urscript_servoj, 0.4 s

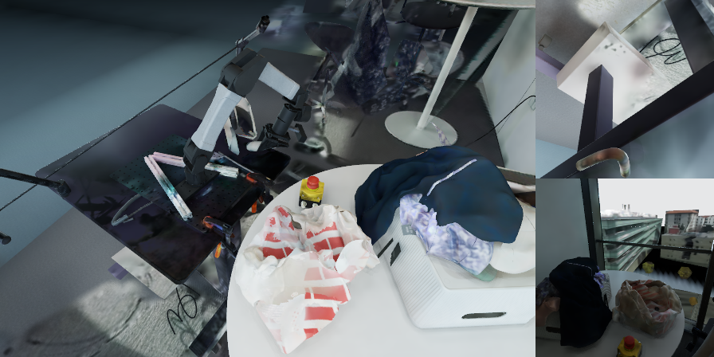R joints 70 128 89 -73 -10 24, 54 281 24, -30 -29 -91, 69 -72 0, 36. Camera 592 -414 687, -42 59 -69, 81 58 0
servoj([1.2132, 2.2410, 1.5495, -1.2751, -0.1782, 0.4138])
rq_move(131)

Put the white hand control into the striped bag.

servoj([0.9926, 2.1702, 1.8094, -1.4458, -0.0785, 0.4626])
rq_move(168)
